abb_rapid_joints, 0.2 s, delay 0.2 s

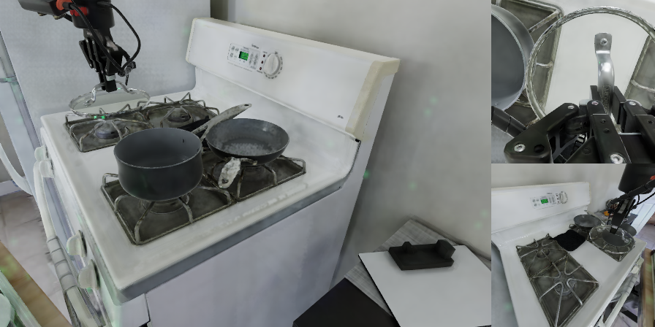R joints 2 -24 19 -143 7 121 17, 388 151 229, 1 -3 -100, 3 100 -3, 16. Camera 65 -472 437, 68 51 -52, 62 -78 5
MoveAbsJ [1.9,-24.3,19.1,-143.3,6.8,121.1,16.8], vmax, fine, tool0;
g_MoveTo 15.8;

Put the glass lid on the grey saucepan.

MoveAbsJ [-0.7,-30.7,12.5,-147.9,5.9,121.7,8.8], vmax, fine, tool0;
g_MoveTo 0.0;
